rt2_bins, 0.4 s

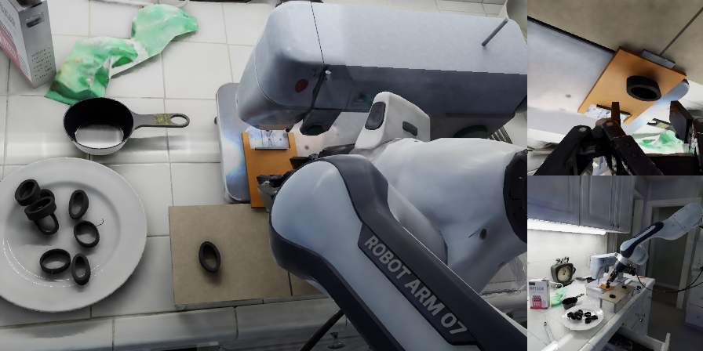R 737 -14 116, 47 25 -85, -47 88 0, 51. Camera 457 198 709, 41 -27 -87, -12 -96 25

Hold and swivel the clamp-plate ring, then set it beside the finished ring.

0 128 128 128 128 128 128 109
